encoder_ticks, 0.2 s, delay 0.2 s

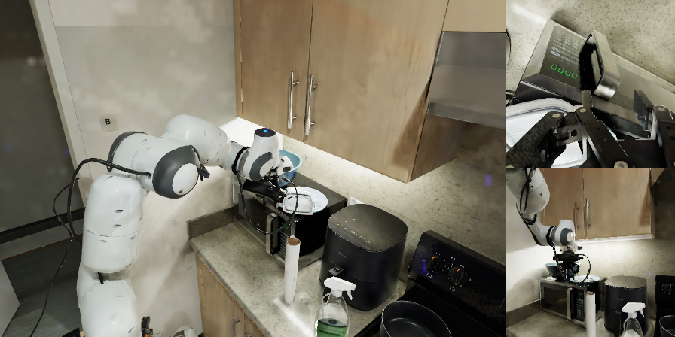R joints -13 14 22 -109 0 138 -11, 670 102 340, 25 12 -96, -33 94 3, 45. Camera -134 -590 986, 65 64 -42, 70 -71 0
1898,2205,2296,802,2048,3621,1928,45

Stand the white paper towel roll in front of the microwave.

1855,2184,2288,820,2026,3502,1883,70
